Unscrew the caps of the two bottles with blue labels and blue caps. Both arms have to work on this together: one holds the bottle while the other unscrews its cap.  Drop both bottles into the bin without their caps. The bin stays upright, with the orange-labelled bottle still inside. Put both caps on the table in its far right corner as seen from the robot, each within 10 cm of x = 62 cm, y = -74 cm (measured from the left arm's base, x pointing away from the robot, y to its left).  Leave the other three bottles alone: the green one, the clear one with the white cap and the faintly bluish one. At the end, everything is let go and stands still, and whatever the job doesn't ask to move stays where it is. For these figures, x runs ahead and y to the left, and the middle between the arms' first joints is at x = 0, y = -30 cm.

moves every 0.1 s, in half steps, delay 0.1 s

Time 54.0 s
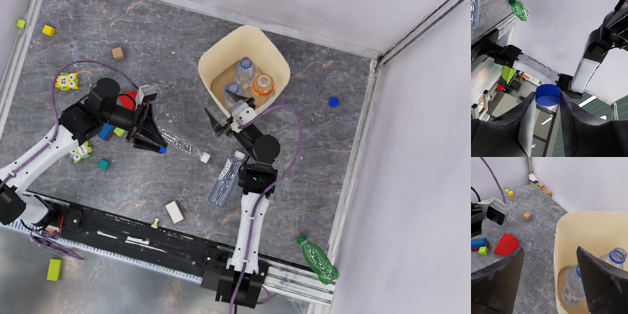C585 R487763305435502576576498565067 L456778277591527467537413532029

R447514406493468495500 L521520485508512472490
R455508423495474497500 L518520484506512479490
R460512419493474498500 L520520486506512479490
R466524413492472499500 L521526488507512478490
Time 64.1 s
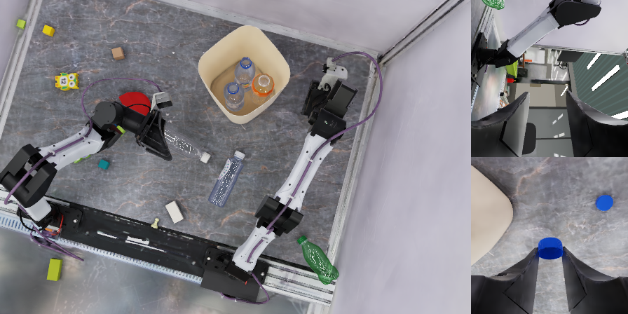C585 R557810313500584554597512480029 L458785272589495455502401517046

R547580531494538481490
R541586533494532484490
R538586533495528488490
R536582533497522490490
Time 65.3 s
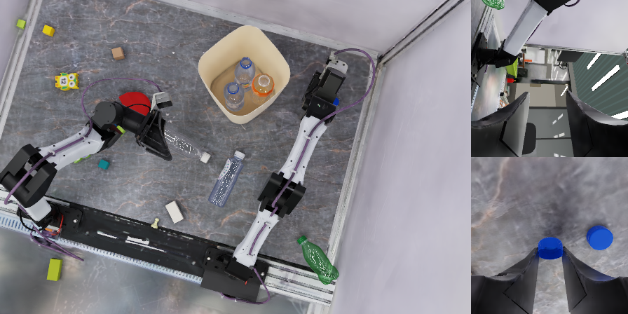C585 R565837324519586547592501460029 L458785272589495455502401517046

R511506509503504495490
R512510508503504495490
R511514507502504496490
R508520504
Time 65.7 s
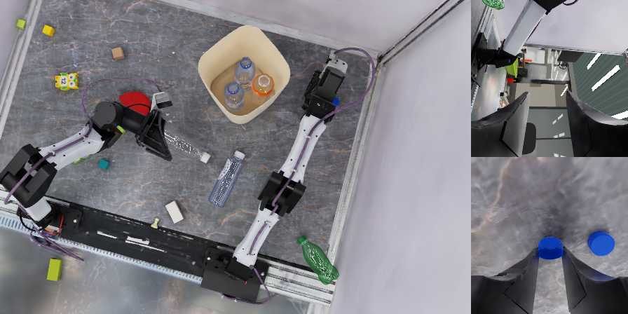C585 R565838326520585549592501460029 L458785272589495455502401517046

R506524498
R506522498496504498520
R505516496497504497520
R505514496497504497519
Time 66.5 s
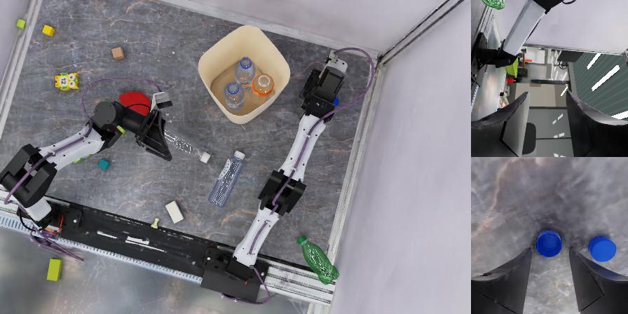C585 R566840327522585548591500459048 L458785272589495455502401517046

R502506496
hold
hold
hold
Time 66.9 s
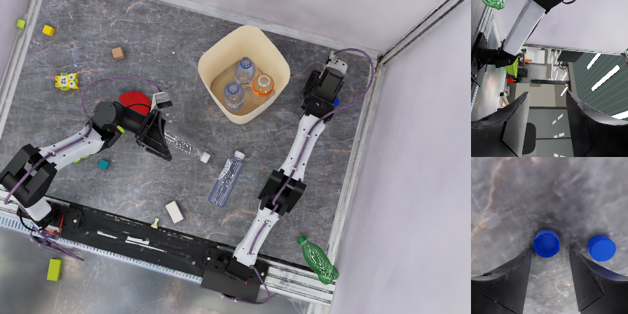C585 R566841326523585547591499458048 L458785272589495455502401517046

R497476490
R494452481
R490420469
R487386456
R485356445
R489366457
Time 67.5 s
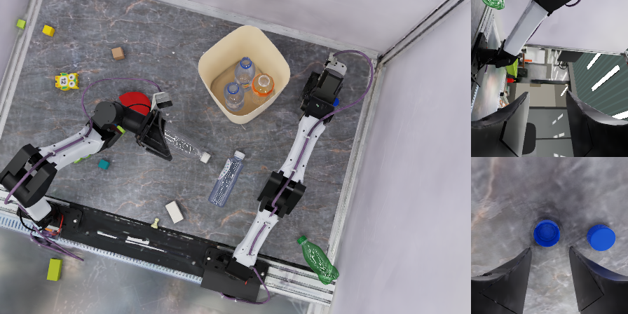C585 R565838323522587545591499458048 L458785272589495455502401517046

R490364448
R495406460
R495444463
R496462474
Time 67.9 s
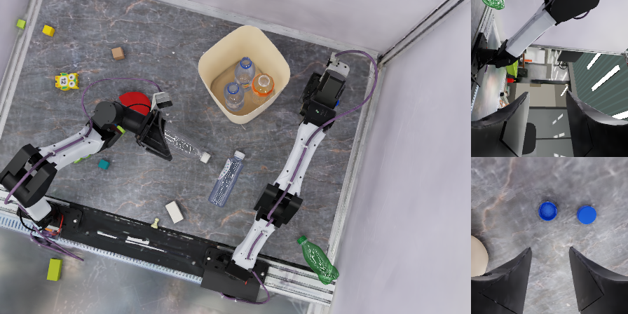C585 R563822319523585548591499458048 L458785272589495455502401517046

R499470480
R500466482
R503464485
R502464487
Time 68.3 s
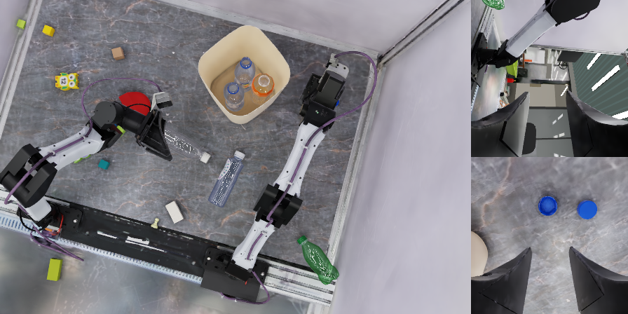C585 R562823318522586546591499458048 L458785272589495455502401517046

R504466492
R506476495
R504490499
R501504502
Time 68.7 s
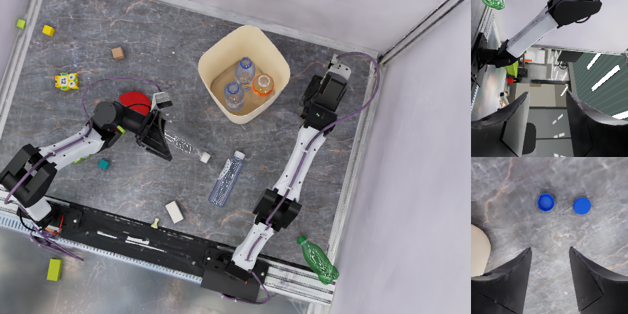C585 R563817316523585548591499458048 L458785272589495455502401517046

R498510501
R498510504
R500508503
R500508503
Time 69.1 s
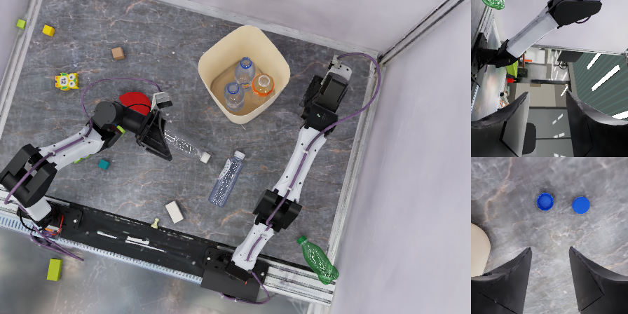C585 R563817316523585548591499458048 L458785272589495455502401517046

R500508503
R500508503
R500508503
R500508503
R500508503
R500508503
R500508503
R500506503
R500506503
R500506503
R501506502
R501506502
R501506502
R500506500
R500506500
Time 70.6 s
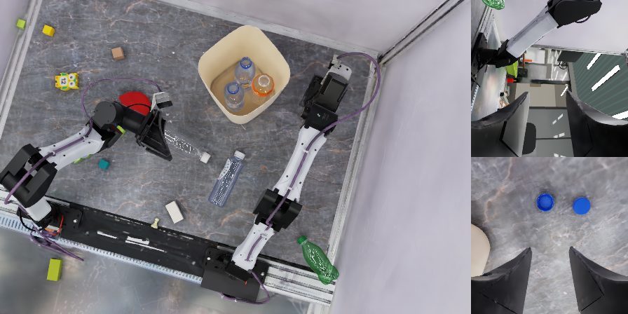C585 R563818316523585548591499458048 L458785272589495455502401517046

done
